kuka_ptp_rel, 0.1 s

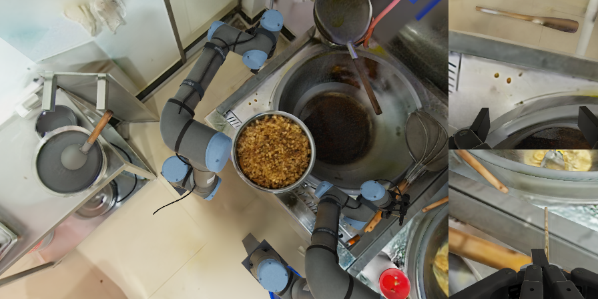R joints -78 -105 -119 -31 47 68, 590 -491 143, 32 -62 -71, -89 -46 0, 1. L joints -70 -103 -85 -82 90 -82, 595 371 267, 1 0 -100, 98 19 1, 87. Camera 60 48 1380, 13 14 -98, 73 -69 0

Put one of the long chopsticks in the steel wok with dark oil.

R: PTP_REL {A1 0.16, A2 0.38, A3 -0.01, A4 -0.85, A5 0.48, A6 0.41}
R: GRIP(30.4)
L: GRIP(87.6)
